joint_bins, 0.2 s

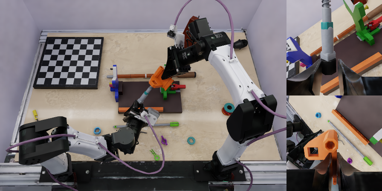R joints 17 97 96 -63 -43 3, 307 -88 240, 10 75 -66, 45 -62 -64, 7. L joints -77 91 28 64 -59 28, 229 12 157, 95 -30 0, -27 -84 -47, 25. Camera -165 -13 957, 48 1 -88, 0 -100 -1

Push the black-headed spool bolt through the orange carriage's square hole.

129 125 121 136 127 131 0 128 128 128 128 128 128 38
